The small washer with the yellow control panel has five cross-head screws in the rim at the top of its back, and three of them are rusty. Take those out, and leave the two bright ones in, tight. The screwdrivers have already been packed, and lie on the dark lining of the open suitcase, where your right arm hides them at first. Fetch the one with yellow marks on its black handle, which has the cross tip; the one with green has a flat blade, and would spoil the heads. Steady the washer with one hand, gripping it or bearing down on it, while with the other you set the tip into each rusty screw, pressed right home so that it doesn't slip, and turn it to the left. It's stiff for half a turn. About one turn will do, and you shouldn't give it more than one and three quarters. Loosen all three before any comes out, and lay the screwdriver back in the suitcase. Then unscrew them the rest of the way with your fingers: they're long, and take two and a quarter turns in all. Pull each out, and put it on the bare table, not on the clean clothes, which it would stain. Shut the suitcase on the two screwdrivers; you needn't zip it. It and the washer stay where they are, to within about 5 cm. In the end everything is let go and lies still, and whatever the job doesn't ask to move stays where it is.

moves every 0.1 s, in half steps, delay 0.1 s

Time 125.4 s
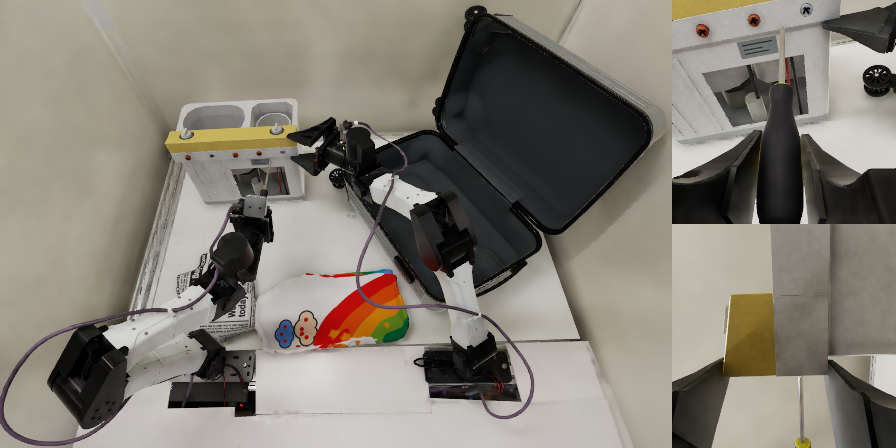C558 R469672422416506554505600497070 L449686382513499599595528488026

L477482497513488658490
L479478498516488657490
L480478496514490656490
L478482500511488614490
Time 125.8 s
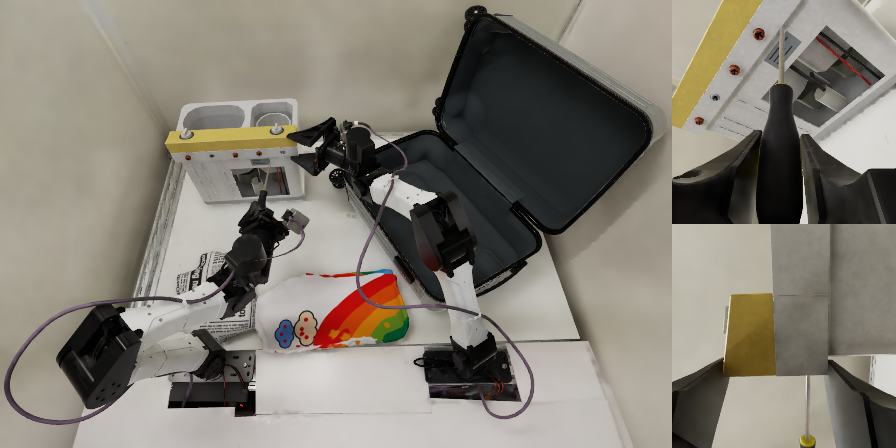C558 R469672422416505554505600497070 L445683383512503599551586491026

L476488501506486573490
L477496504502486538490
L478500506499486519490
L479500509498486510490
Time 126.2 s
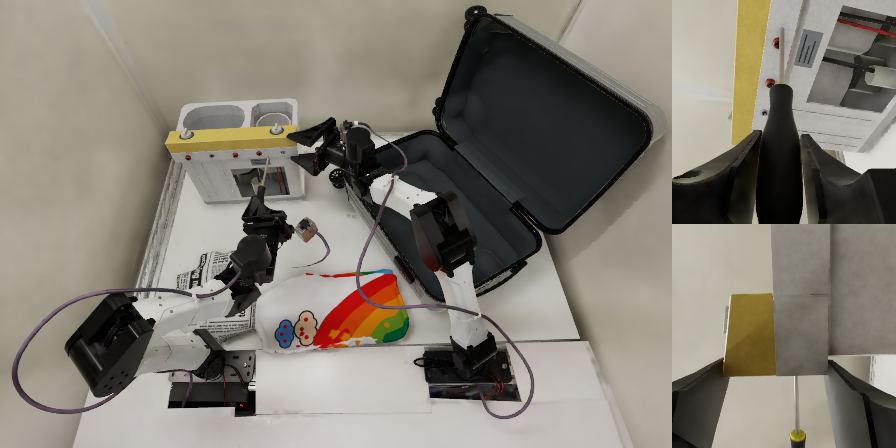C558 R469672422416505554505600497070 L444680384510503599524597494026

L480498507500488504490
L484492502502488501490
L486492499502490501490
L488492497501492498490
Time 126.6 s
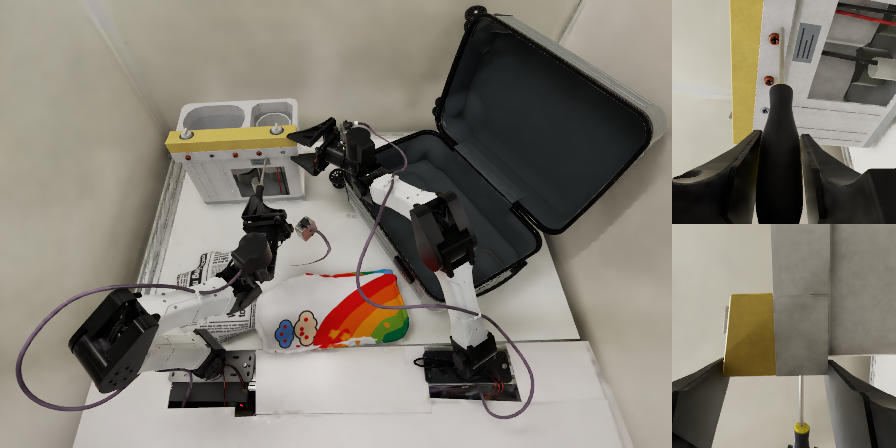C558 R469672422416505554505600497070 L443681385508504600521598494026

L488492497501492498490
L488492497501492498490
L490492498501492498490
L493494497
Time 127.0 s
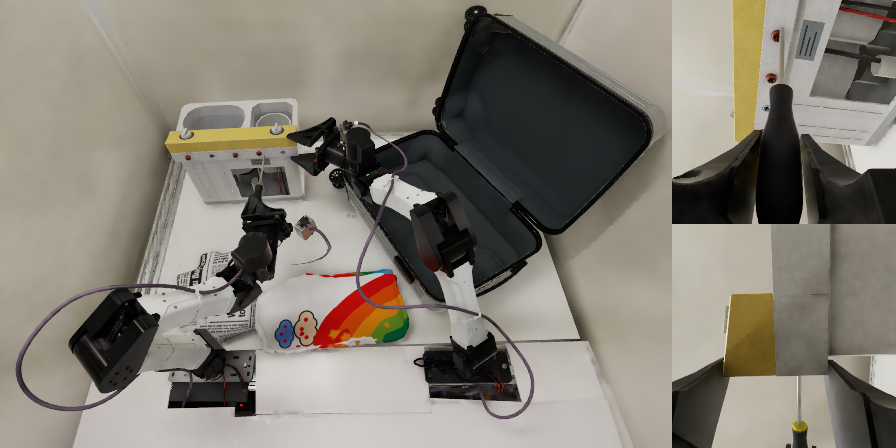C558 R469672422416505554505600497070 L442680385506504600522597495026

L494498498
hold
hold
hold
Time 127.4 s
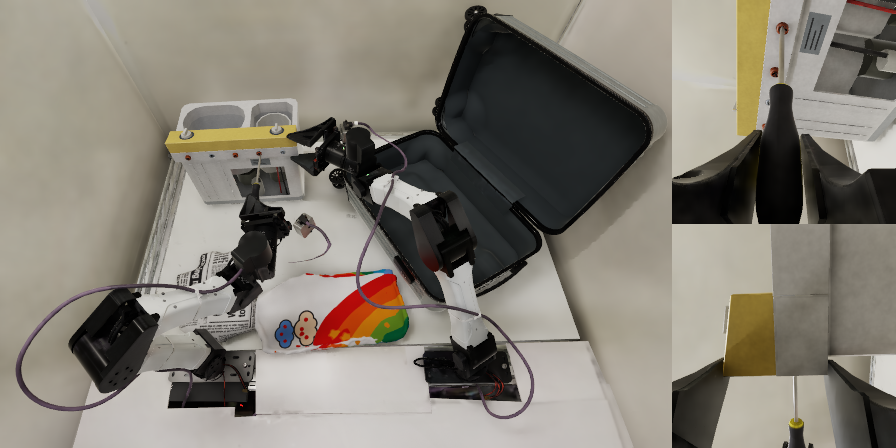C558 R469672422416505554505600497070 L441679385503503600522597496026

hold
hold
hold
hold
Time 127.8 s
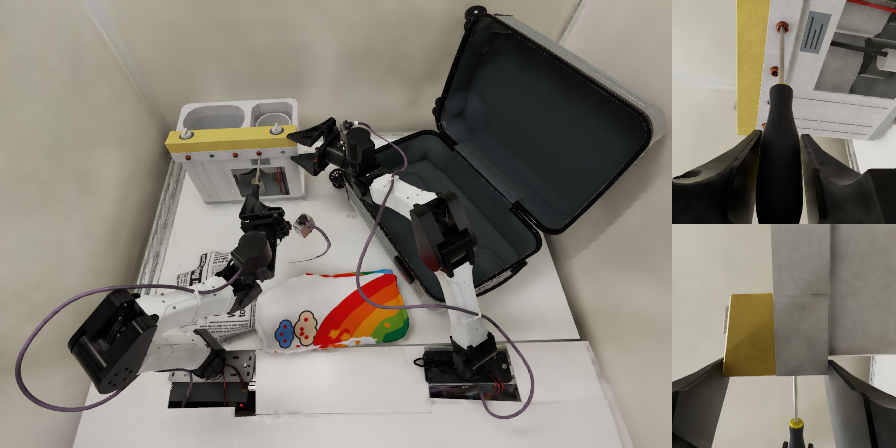C558 R469672422416505554505600497070 L441679385503504600522597496026

hold
L500502500500502494490
L498500499500500489490
L498500499500500489490
L498500499501500492490
